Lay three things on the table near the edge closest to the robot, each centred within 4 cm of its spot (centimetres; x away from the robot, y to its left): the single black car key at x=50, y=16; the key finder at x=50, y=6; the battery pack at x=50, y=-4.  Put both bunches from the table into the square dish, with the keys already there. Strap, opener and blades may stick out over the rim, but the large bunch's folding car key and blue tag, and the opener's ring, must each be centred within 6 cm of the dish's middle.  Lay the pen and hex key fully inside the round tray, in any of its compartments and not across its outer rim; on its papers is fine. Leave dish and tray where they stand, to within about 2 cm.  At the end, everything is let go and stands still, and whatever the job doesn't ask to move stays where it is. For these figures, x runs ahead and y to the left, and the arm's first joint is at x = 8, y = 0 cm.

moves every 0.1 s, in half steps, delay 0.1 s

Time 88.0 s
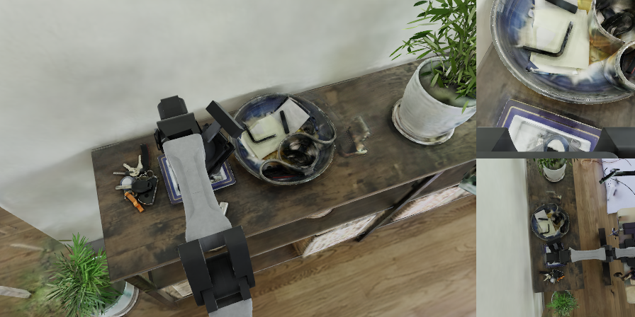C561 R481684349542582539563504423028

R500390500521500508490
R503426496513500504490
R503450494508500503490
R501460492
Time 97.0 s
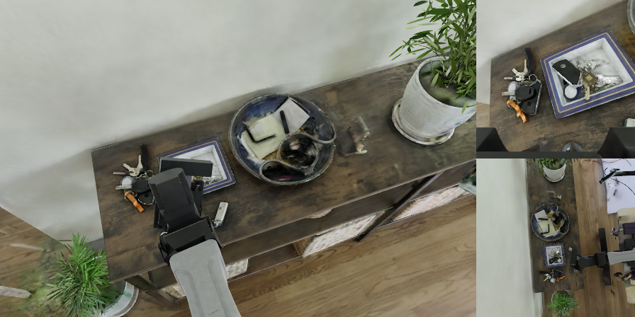C561 R460674315470571564595529512038

R480482543519446495500
R482482544519444495500
R482482544519444495500
R485486538518446493500
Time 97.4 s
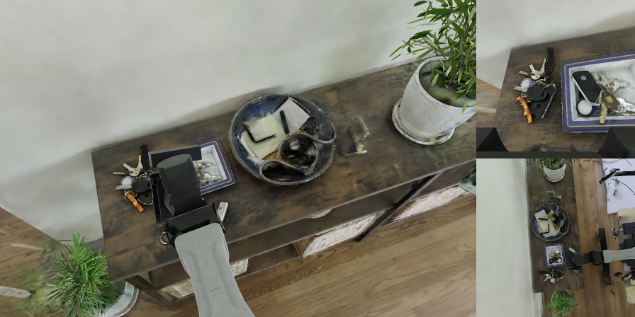C561 R458674320456568558589525538038

R487492530516446493500
R490498525512446490500
R492502521510446490500
R494504521508446489500
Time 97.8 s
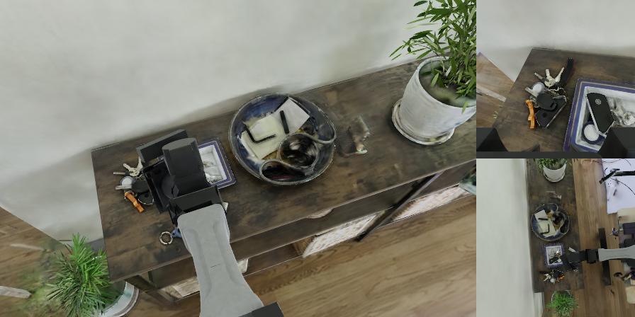C561 R455672325443565550576518562038

R495506519508446489500
R495506515508446489500
R498508514506446489500
R500510512506446487500
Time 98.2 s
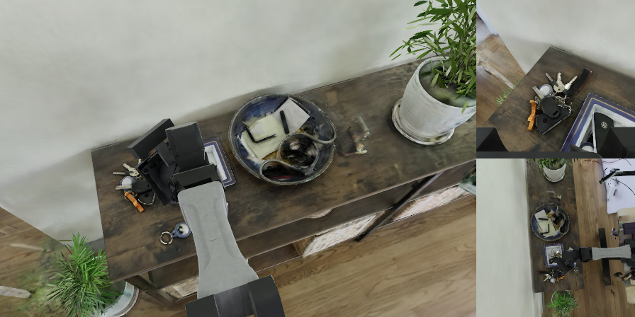C561 R452672329434565537557511581038

R500510512506446487500
R503512507504450489500
R504514503502452488500
R509514497499464492500
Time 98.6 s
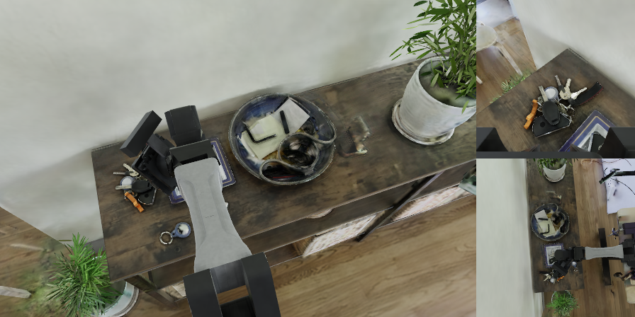C561 R450672333430567523535504594038

R511514498499468492500
R511514498499468492500
R509510504499474492500
R510512502499478494500
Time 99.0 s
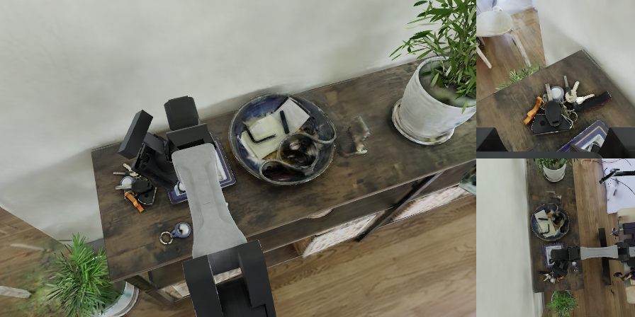C561 R449673335429569513518500598038

R513512494497486495500
R513510494496490497500
R513508498496494497500
R511506504
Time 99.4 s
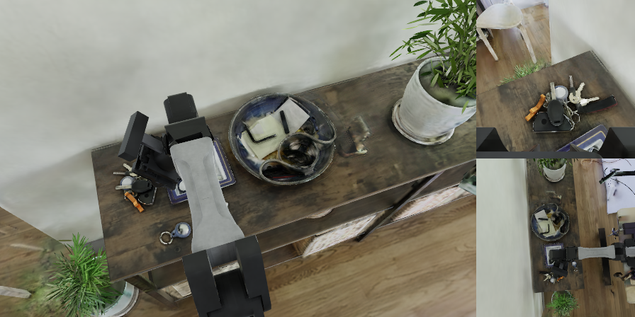C561 R449674334429570507509499600038

R511506506
R511508506498498498500
R509508506
R505504505
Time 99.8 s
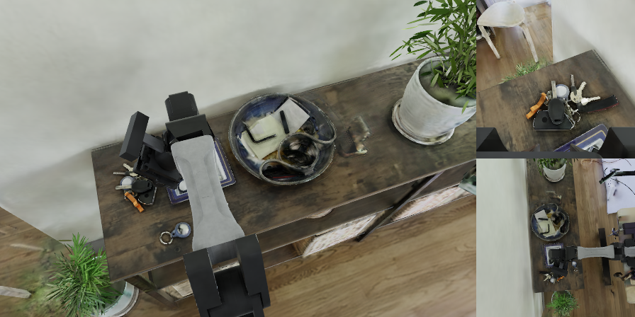C561 R450674334430571505507500600038

hold
hold
R497498504
hold
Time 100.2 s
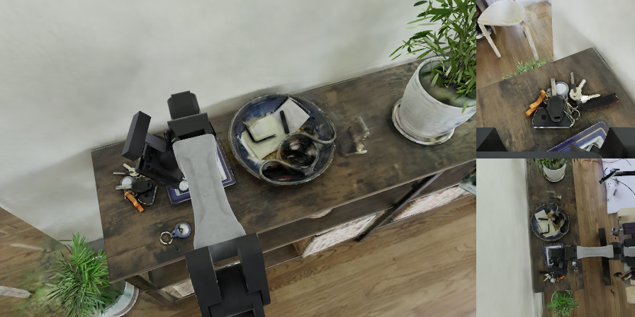C561 R451674334430571505507500600038

hold
hold
hold
hold
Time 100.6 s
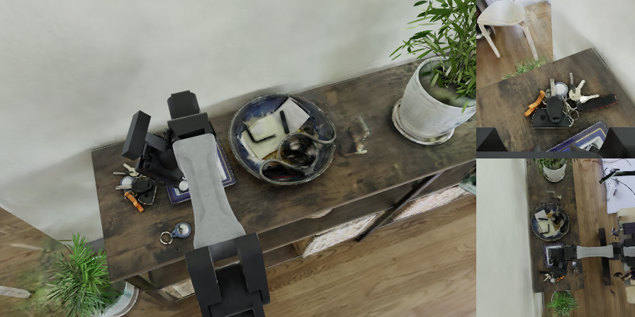C561 R451674335430571505507500600038

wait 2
R475512502502500500500
R452524506504500503500
R439534510506502503500
R431540510506504503500
R438542507504506503500
R458542509502508500500
